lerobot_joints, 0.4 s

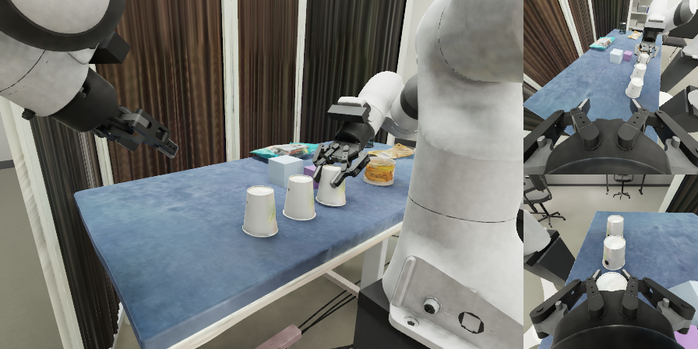R joints -39 61 57 -147 -42 183 -101, 325 139 68, -13 75 -65, 99 17 0, 42. L joints 48 9 11 -131 -44 102 102, 342 520 188, 36 -68 -64, -89 -47 0, 80. Camera -152 632 302, 79 -52 -32, -55 -84 0
{"right_j1.pos": -38.8, "right_j2.pos": 61.0, "right_j3.pos": 57.0, "right_j4.pos": -146.7, "right_j5.pos": -42.3, "right_j6.pos": 182.8, "right_j7.pos": -100.7, "right_grip.pos": 49, "left_j1.pos": 48.0, "left_j2.pos": 9.5, "left_j3.pos": 11.3, "left_j4.pos": -130.5, "left_j5.pos": -44.0, "left_j6.pos": 102.1, "left_j7.pos": 101.5, "left_grip.pos": 94}

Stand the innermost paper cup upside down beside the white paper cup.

{"right_j1.pos": -39.0, "right_j2.pos": 61.0, "right_j3.pos": 57.0, "right_j4.pos": -146.8, "right_j5.pos": -42.3, "right_j6.pos": 182.7, "right_j7.pos": -100.7, "right_grip.pos": 93, "left_j1.pos": 48.2, "left_j2.pos": 9.5, "left_j3.pos": 11.2, "left_j4.pos": -130.5, "left_j5.pos": -44.0, "left_j6.pos": 102.1, "left_j7.pos": 101.5, "left_grip.pos": 94}
